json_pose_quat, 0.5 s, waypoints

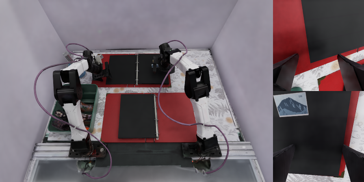R 519 -139 32, 41 7 -91, -3 -100 -9, 92. L 470 253 36, 36 -41 -84, -6 -91 42, 80. Camera -128 21 852, 52 2 -86, 0 -100 -2
{"right": {"position": [0.519, -0.139, 0.032], "rotation": [0.039, -0.977, 0.024, -0.209], "gripper": 0.092}, "left": {"position": [0.470, 0.253, 0.036], "rotation": [0.216, 0.959, 0.010, 0.185], "gripper": 0.080}}

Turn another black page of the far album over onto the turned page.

{"right": {"position": [0.523, -0.127, 0.074], "rotation": [0.076, -0.968, 0.033, -0.237]}, "left": {"position": [0.454, 0.243, 0.016], "rotation": [0.224, 0.963, 0.014, 0.150]}}
